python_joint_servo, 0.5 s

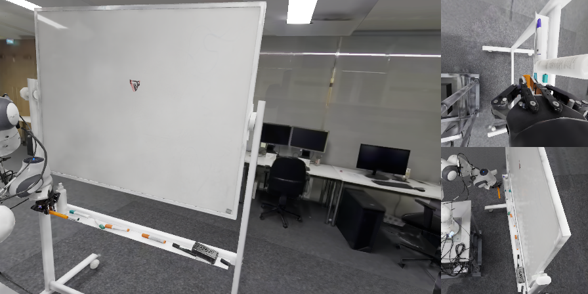R joints 51 18 -7 -138 26 177 104, 442 374 63, 26 23 -94, 96 6 28, 17. Camera -185 -739 702, 93 30 -20, 33 -94 11
arm.servo_j([0.898, 0.310, -0.125, -2.403, 0.457, 3.089, 1.808])
arm.gripper.move(0.017)

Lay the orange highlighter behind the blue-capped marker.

arm.servo_j([1.316, 0.604, -0.408, -2.007, 0.295, 2.979, 2.206])
arm.gripper.move(0.000)
